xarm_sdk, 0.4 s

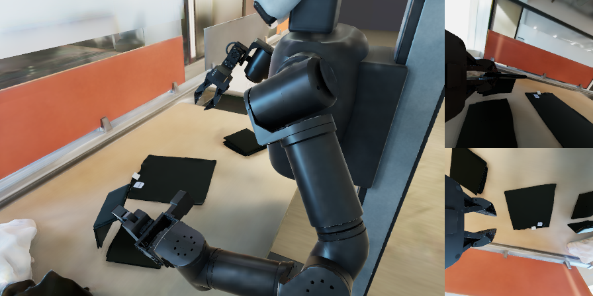R 455 -231 279, 55 12 -83, 81 18 56, 36. L 440 281 148, 93 -28 -23, -30 -25 -92, 9. Camera -107 714 730, 38 -77 -51, -90 -44 0
right.set_servo_cartesian([454.9, -231.4, 279.3, 145.9, -0.1, 102.4])
right.set_gripper_position(327)
left.set_servo_cartesian([440.5, 280.7, 148.2, -104.0, -18.4, -102.2])
left.set_gripper_position(83)

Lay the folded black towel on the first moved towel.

right.set_servo_cartesian([454.8, -231.3, 279.0, 146.0, -0.1, 102.4])
right.set_gripper_position(337)
left.set_servo_cartesian([423.9, 305.4, 149.2, -105.8, -15.3, -102.2])
left.set_gripper_position(0)
